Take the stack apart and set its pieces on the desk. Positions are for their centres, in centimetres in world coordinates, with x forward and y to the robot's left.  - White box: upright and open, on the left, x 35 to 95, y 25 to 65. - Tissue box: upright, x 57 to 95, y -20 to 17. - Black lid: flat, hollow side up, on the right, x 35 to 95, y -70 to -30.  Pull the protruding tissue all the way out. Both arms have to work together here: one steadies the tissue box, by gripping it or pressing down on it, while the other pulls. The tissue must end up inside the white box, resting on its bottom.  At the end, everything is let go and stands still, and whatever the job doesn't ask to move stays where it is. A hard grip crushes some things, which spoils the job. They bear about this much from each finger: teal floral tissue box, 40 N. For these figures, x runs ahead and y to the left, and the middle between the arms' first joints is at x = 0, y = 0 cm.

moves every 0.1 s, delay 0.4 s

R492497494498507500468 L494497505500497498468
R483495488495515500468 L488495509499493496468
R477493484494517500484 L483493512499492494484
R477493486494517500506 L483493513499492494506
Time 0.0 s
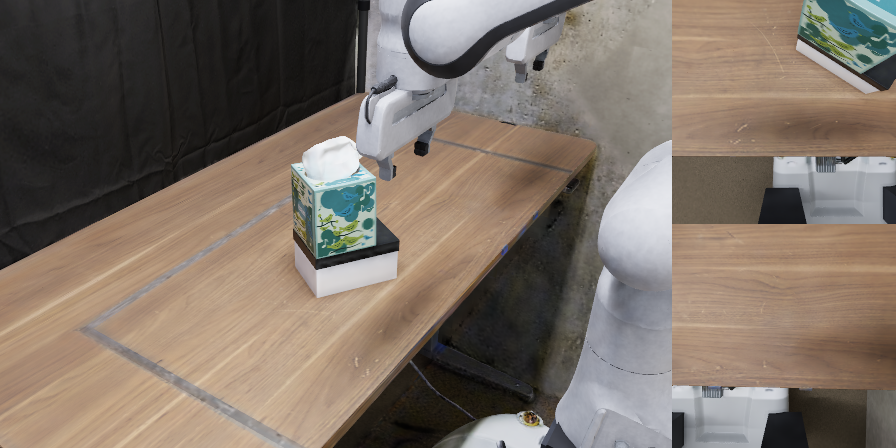C530 R595597563499600500555501583078e691512500 L527596460499600501557499582079e623512394

R480493486494517501500 L485493512500492494505
R479493485494517500500 L486493511499492495500
R479494485494517500500 L485494512499492495500
R478494485494517500500 L485493512499492495500
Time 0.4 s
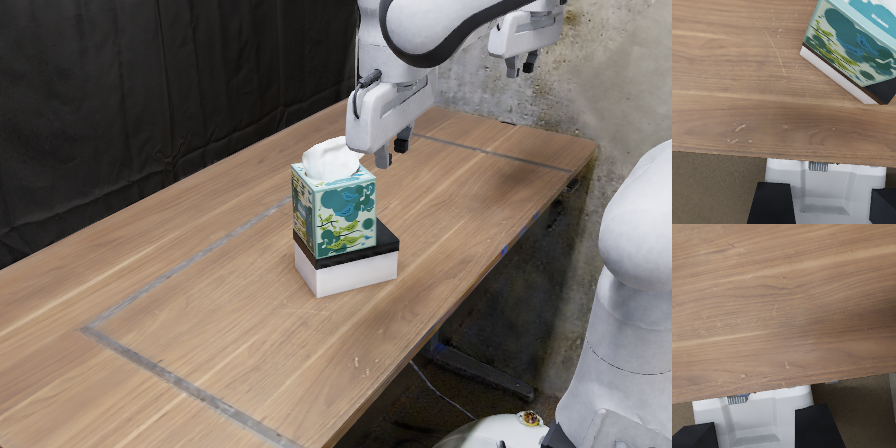C530 R588596559498600494571506570045e688510501 L522594463504600501549497587044e617510399

R479494486494517501500 L485494512500492494500
R479495486494517500500 L485495512500492494500
R478497486494517500500 L485496512500492494500
R478498486494517500500 L484497512499492495500
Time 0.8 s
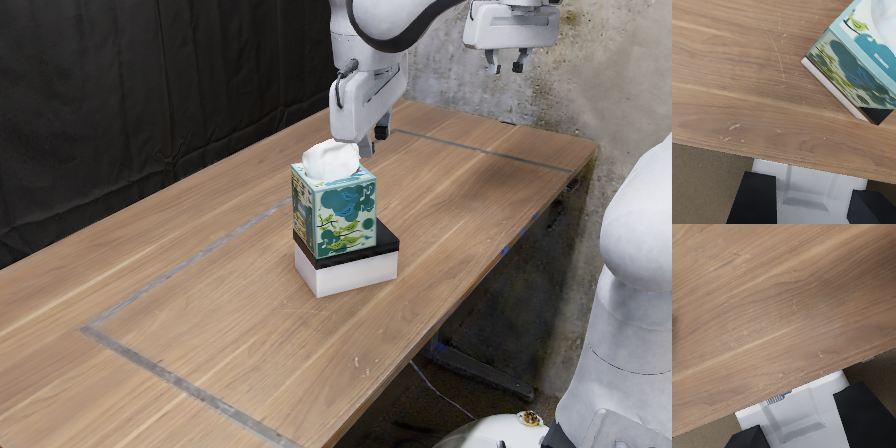C530 R580593553494599486587512548047e684509503 L517592467511599501538495593047e608507405

R478499485494517501500 L484498512499492495500
R479500485494517501500 L485500512499492494500
R478502486495517501500 L485501512500492494500
R478503486495517500500 L484502511500492494500
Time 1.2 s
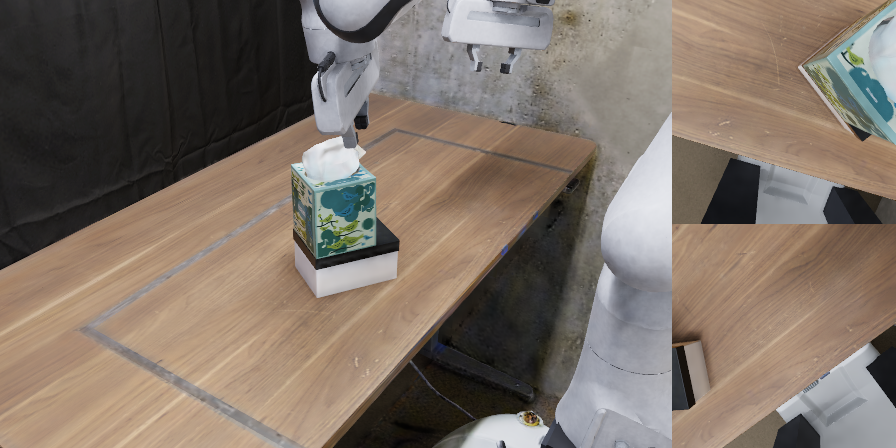C530 R572591547489597480596515523047e680508504 L510590472519598502526493596047e599506411

R478504486494517501500 L485504512499492495500
R478505485494517501500 L485505512499492495500
R478507486494518501500 L485506513500492495500
R478509485494517500500 L485507512500491494500
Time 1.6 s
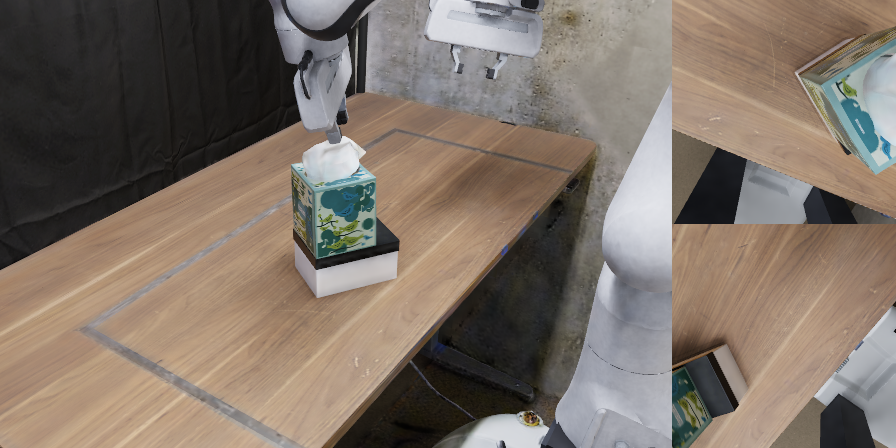C530 R562591540482595475598517493047e676507505 L503591477527596505512492599047e589506417

R478510486494517501500 L484509511499491494500
R478511486495517501500 L484510512499492494500
R478513485495517501500 L485512513500492495500
R479515485494517500500 L485513512500492495500
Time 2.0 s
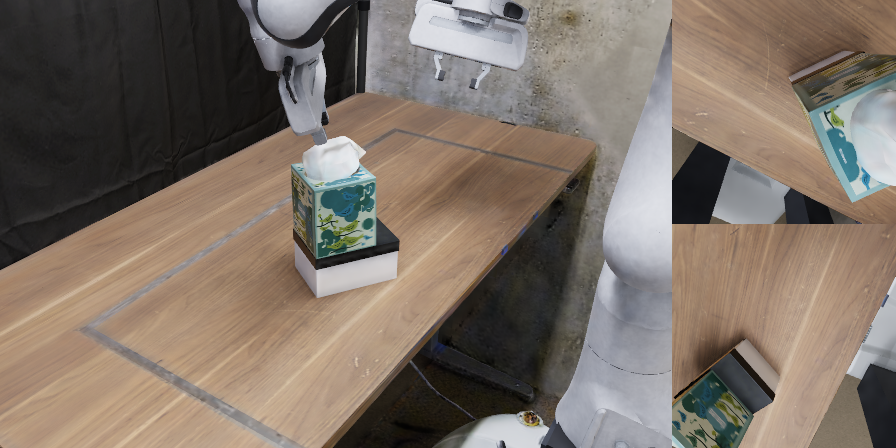C530 R554593535475593472594516469047e672506506 L498593481532595507501493600047e581507421

R479517487494517501500 L485516512500492495500
R478518487495517501500 L484518512500492494500
R478519485495518501500 L484519512500492494500
R478520485494518501500 L484519512499492495500
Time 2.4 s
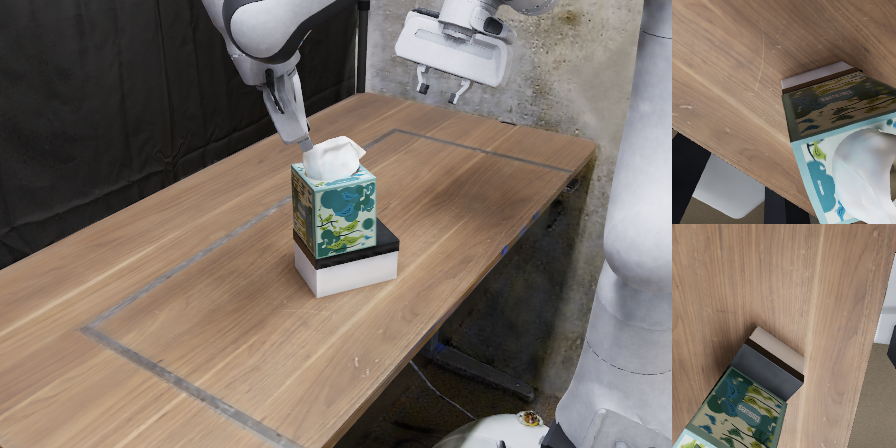C530 R546598529467590472583513445047e665506509 L492598486538592510488494599047e572510427

R479519487495516501500 L485517512499493495500
R482516489496513501500 L488514510500494496500
R486512491497510501500 L490511508500495497500
R493506495498505500500 L495505504500497498500
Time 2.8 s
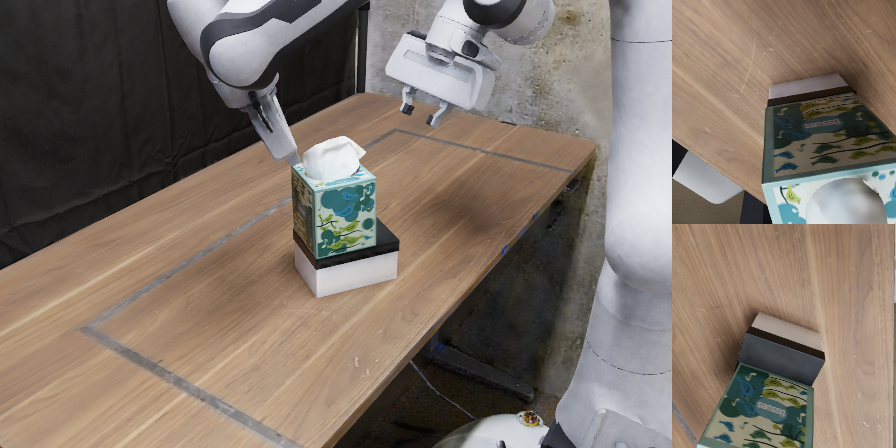C530 R537606524459588475565508424047e657506512 L486606490543589515475496597047e563515432

R494505496498505500500 L496505504500498498500
R493505496498506500500 L495506504500497498500
R492508495498505501500 L494507504500497498500
R493507495498504500500 L495506504
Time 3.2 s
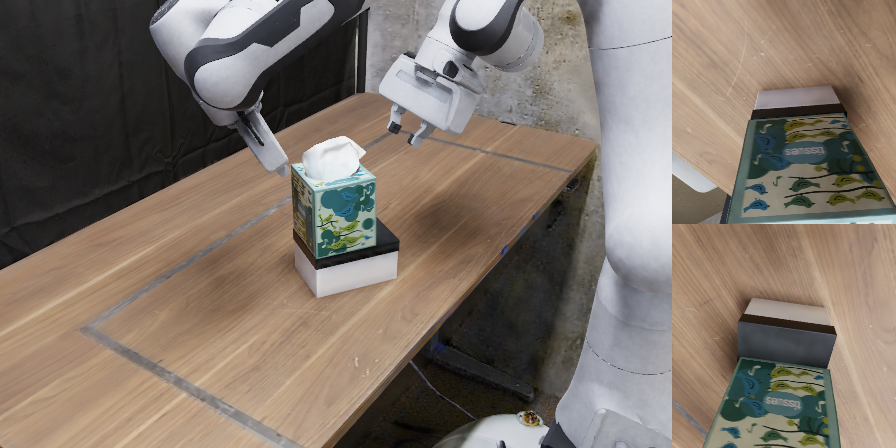C530 R531612520454586477550504414047e648507515 L481612494547587518467498595047e556520435

R494504497499504500500 L496504504500498499500
R494504496499504500500 L496504504
R495506495499504500500 L496505504500498498500
R495505497499503501500 L496504503
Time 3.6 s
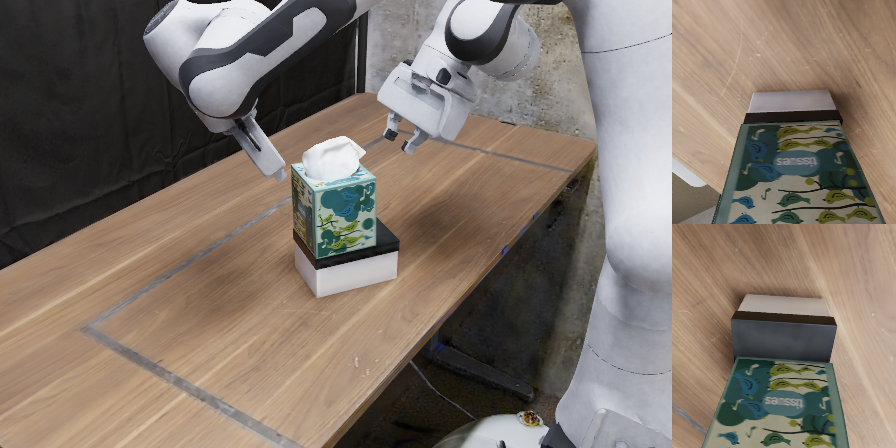C530 R529614518453585478545502410047e645508516 L480614495548586519465499593047e553521436

R497502499 L498502502
hold
hold
hold
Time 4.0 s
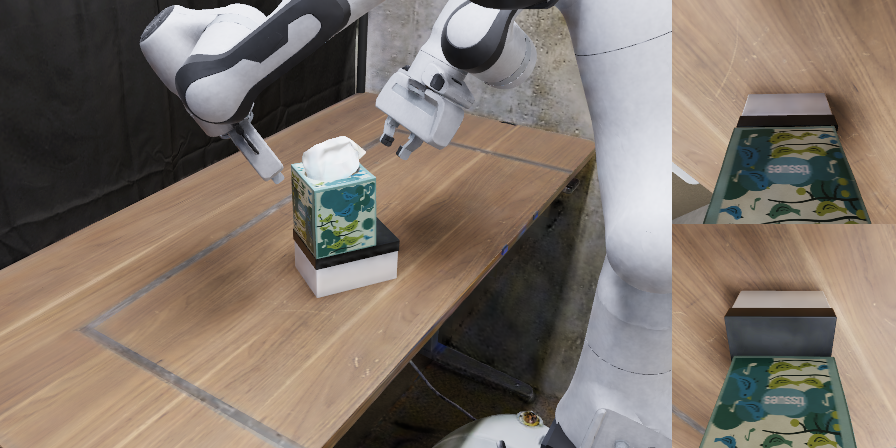C530 R527616517451585480539500408047e642509517 L478616496549585520462500593047e552523437

R492512496 L507512503
R485523493 L513523505
R482528493 L515529507
R485521496 L512521506
R489511496 L509513504
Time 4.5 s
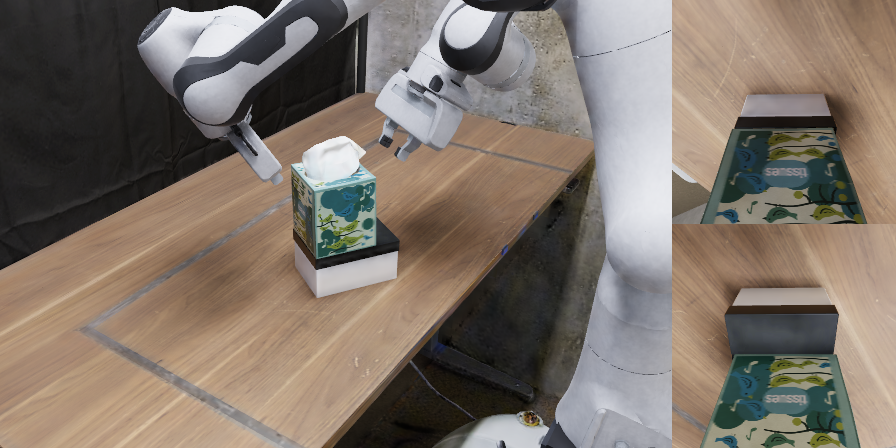C530 R526617517451585480539500408047e640510518 L478617496549585520462500593047e551524438

R491509495 L508510503
R492510496 L507510502
R493508499e490505496 L505508502
R495505500e493503494 L504506502
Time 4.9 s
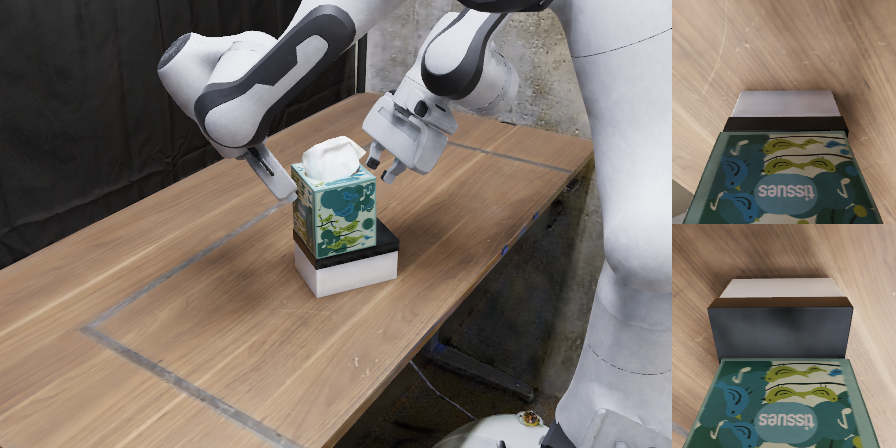C530 R520626514451585480539500408047e629514522 L484626499549585520462501593047e551524439

R494502497 L505504502
R493501497 L506502503
R492502499 L507501503
R493502498 L506500503
